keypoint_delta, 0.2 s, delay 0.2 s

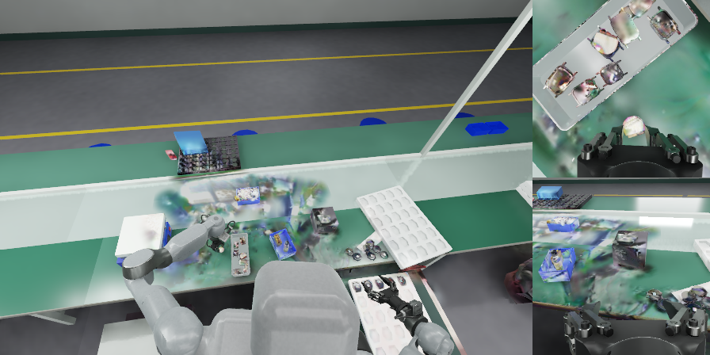R 483 1107 320, -28 57 78, 94 2 33, 89. L -225 1302 533, 0 100 1, -54 1 -84, 32. Camera 1332, 2 78 63, 100 -2 0

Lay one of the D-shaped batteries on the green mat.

L499516499502500503495501492
